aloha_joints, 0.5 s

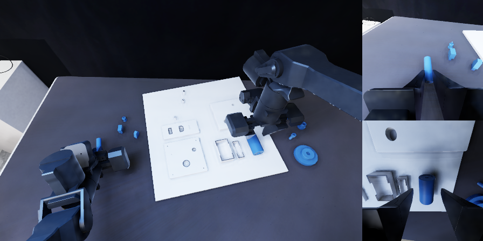R joints 19 124 104 -76 -1 6, 371 -115 59, -9 -2 -100, 24 -97 0, 46. L joints 17 76 14 30 0 1, 312 346 43, 81 25 -53, 29 -96 0, 11. Camera 118 70 538, 52 6 -85, 5 -100 -4
[0.299, 1.327, 0.238, 0.531, 0.004, 0.010, 0.13, 0.335, 2.166, 1.820, -1.319, -0.015, 0.102, 0.54]

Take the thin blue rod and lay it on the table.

[0.301, 1.397, 0.225, 0.601, 0.009, 0.009, 0.06, 0.341, 2.178, 1.789, -1.278, -0.010, 0.101, 0.54]
